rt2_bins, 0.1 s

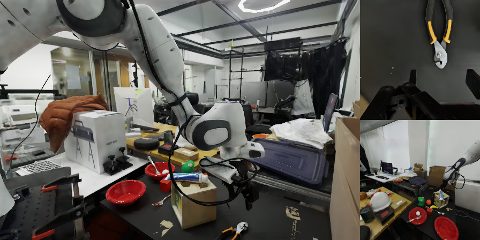R 661 -245 132, 14 -8 -99, 10 99 -7, 70. Camera 205 -571 519, 55 82 -19, 83 -56 -2

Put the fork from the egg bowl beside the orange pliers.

0 128 137 144 130 128 119 1
